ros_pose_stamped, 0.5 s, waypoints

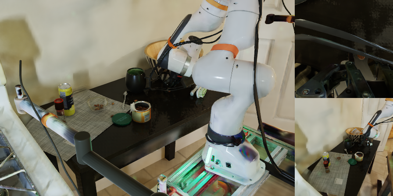R 486 -271 15, 43 -3 -90, 6 100 0, 30. Camera -450 852 845, 59 -61 -52, -72 -69 0
pose: {position: {x: 0.4859, y: -0.2709, z: 0.0145}, orientation: {x: 0.029, y: 0.974, z: -0.007, w: 0.223}}
gripper: {position: 0.0299}

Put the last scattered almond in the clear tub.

pose: {position: {x: 0.4839, y: -0.2685, z: 0.0152}, orientation: {x: 0.029, y: 0.974, z: -0.006, w: 0.223}}
